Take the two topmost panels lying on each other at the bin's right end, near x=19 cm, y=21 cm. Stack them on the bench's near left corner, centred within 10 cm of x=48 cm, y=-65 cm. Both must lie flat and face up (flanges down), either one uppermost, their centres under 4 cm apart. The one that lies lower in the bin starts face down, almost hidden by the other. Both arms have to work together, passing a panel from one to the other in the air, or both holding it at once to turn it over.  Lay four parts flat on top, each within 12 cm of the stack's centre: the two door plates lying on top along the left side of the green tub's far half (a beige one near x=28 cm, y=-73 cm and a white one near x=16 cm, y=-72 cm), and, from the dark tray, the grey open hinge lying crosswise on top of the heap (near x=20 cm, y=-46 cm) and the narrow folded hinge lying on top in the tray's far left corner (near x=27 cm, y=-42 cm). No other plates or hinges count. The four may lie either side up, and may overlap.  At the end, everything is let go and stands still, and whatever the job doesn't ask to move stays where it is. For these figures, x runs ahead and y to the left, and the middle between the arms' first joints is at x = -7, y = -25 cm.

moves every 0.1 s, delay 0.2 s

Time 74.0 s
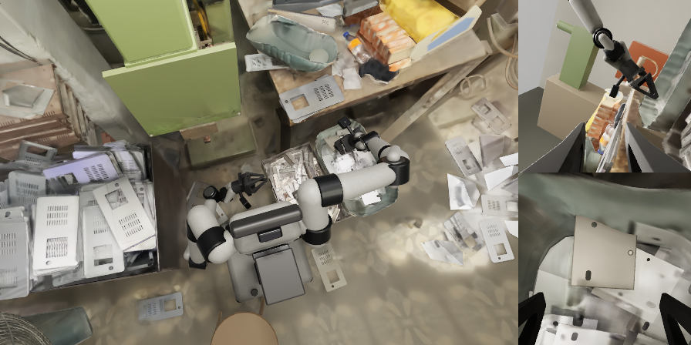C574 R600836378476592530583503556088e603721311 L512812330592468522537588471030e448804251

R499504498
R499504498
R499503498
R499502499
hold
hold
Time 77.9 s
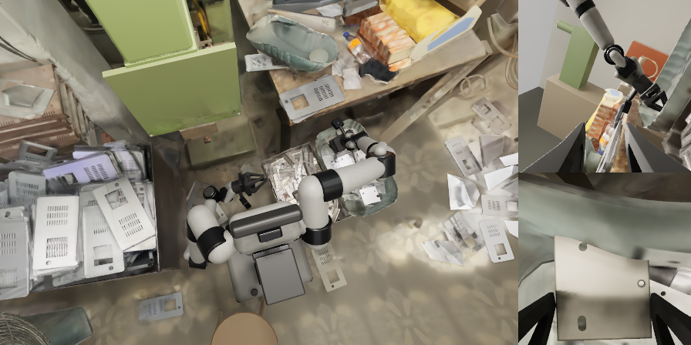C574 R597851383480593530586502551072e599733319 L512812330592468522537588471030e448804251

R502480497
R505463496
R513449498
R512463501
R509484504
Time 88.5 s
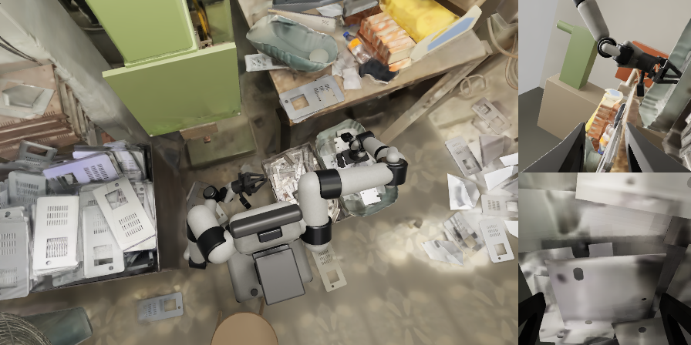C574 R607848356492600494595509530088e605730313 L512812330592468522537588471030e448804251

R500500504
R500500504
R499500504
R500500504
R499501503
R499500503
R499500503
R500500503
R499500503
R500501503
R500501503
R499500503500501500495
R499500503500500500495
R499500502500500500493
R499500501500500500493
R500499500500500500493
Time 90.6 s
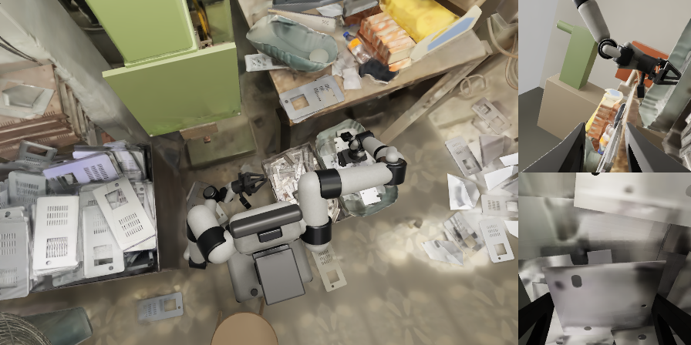C574 R607849357492600495595509530075e605730313 L512812330592468522537588471030e448804251

R500496503500500500506
R500493506
R498489513
R496485521
R492472525
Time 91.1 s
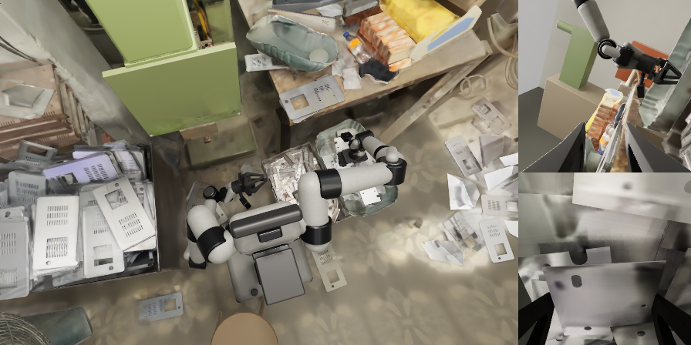C574 R607848357493600494595509530074e605730313 L512812330592468522537588471030e448804251

R490461524
R493471517
R496487510
R499499498
R499501496
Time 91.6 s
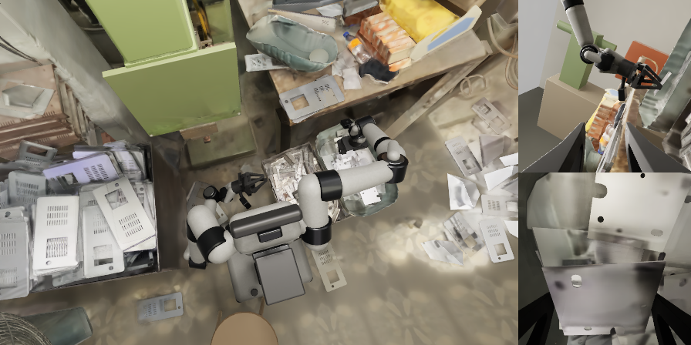C574 R605835368493600496595508530074e604726314 L512812330592468522537588471030e448804251

R499501496
R499501496
R500501497
R500500498
hold
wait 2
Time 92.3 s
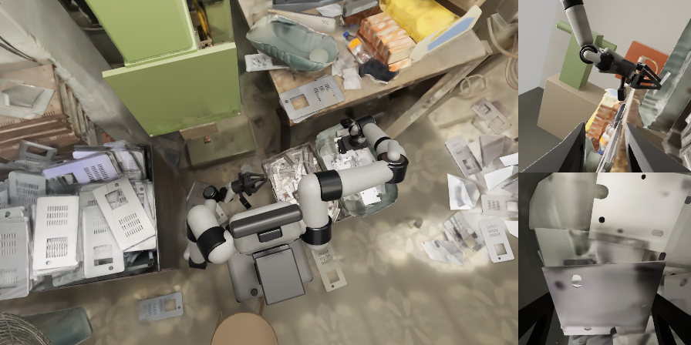C574 R605835368492600495595509530074e604725314 L512812330592468522537588471030e448804251

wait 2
R499483506501497501500
R499466512502493501500
R495459523504487501500
R490462529506483501500
R482470530506481501500
R479474531505480501500
R477478533505480501500
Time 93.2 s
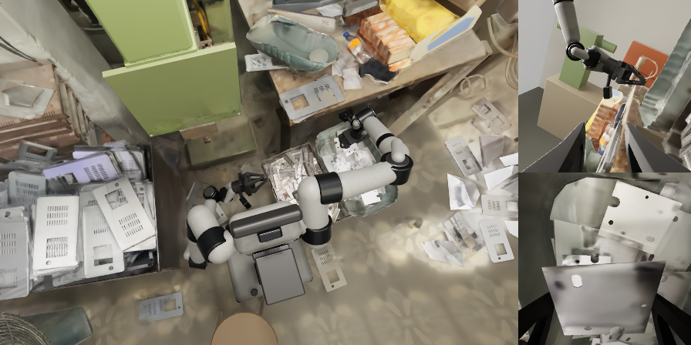C574 R603823372492600495587510548074e604720312 L512812330592468522537588471030e448804251

R472481534506479501500
R471484534506479500500
R472485534505480500500e497509511
R471487535504480499500e496512513
R472493532503480498500
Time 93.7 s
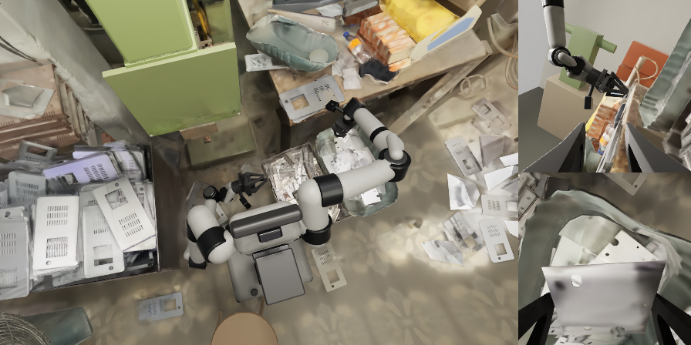C574 R593814386494600498566505575074e602719315 L512812330592468522537588471030e448804251

R472501526501480497500
R472498530502480497500
R474497532502480496500
R474498533501480496500
R475501531500480495500
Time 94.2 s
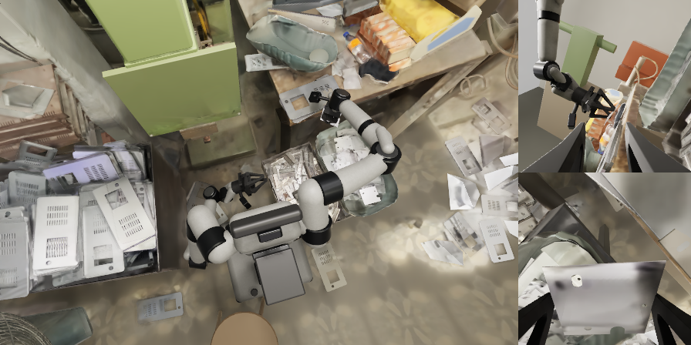C574 R581811401500600501536499593074e597725322 L512812330592468522537588471030e448804251

R475503531500481495500
R483500520501488498500e489512512
R485503517500490498500e490513510
R490504519500489497500
R489510517498489497500
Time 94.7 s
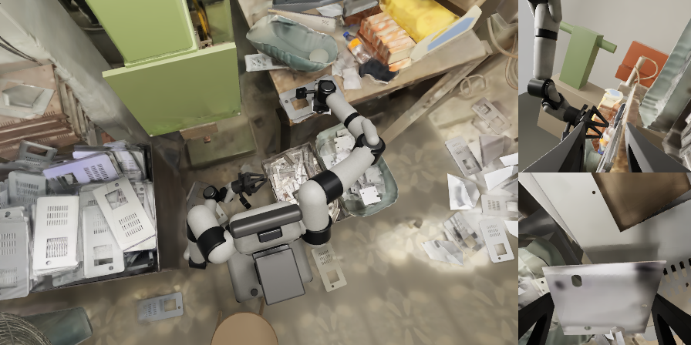C574 R572812413508600501508498600074e589731331 L512812330592468522537588471030e448804251

R487507510499492499500
R492505509500495499500
R496506510500496499500
R498507509500497499500
R494508506500496500500
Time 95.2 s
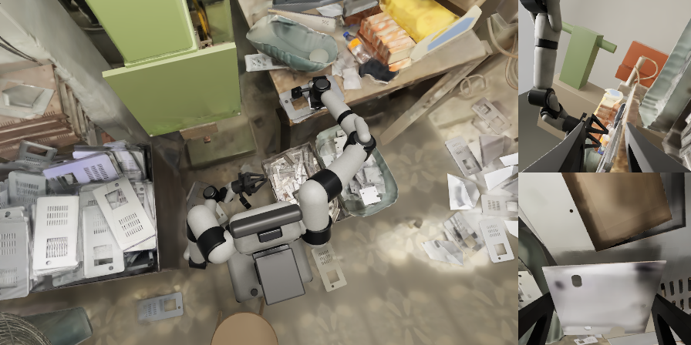C574 R570815419513599501494500600074e584735335 L512812330592468522537588471030e448804251

R494507506500496500500
R497504506
R498504505
R498505505
R498504504
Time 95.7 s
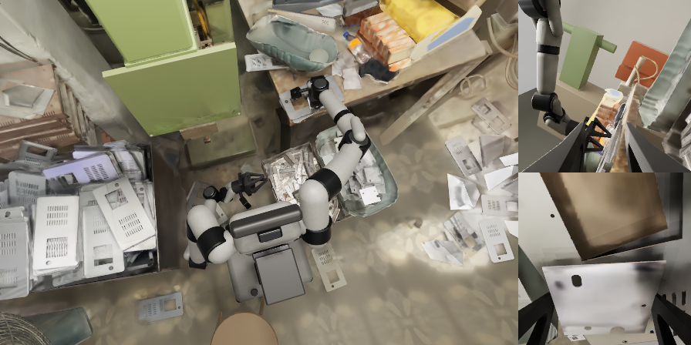C574 R570818421515599501490501599074e581738337 L512812330592468522537588471030e448804251

R497502503
R497500503
R498499503
R498499503
R498499503
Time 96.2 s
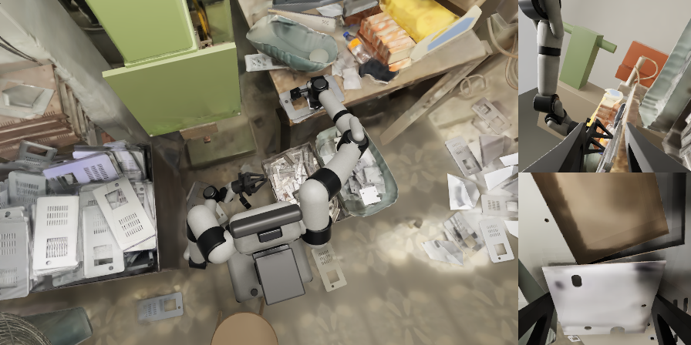C574 R569820421515599501490501599074e581739337 L512812330592468522537588471030e448804251

R499499503
R499500502
hold
hold
hold
hold
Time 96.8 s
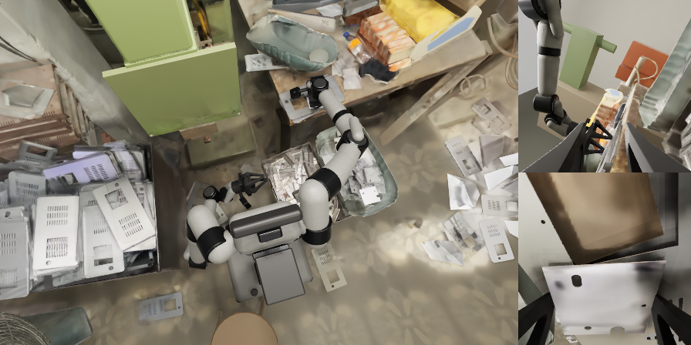C574 R569820422514599501490500599074e580739337 L512812330592468522537588471030e448804251

R500499500500500500515
R500498500500500500515
R497490496500498500511
R494481492500496500500
R492478483501489499500
R495479478502485498500
